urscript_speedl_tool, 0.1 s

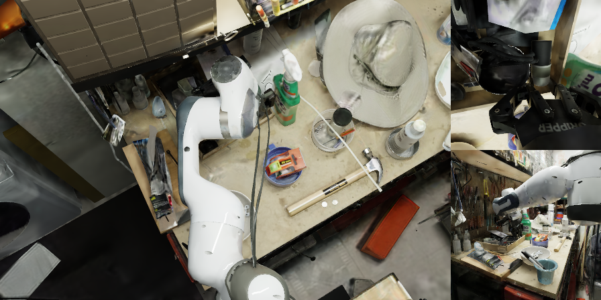R 95 1243 490, 27 96 7, 81 -26 52, 38. Camera 1273, 0 95 30, 100 0 0

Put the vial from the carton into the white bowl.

speedl(in_tool([-0.015, 0.016, -0.137, 0.03, -0.02, 0.00]), a=5)
rq_move(255)
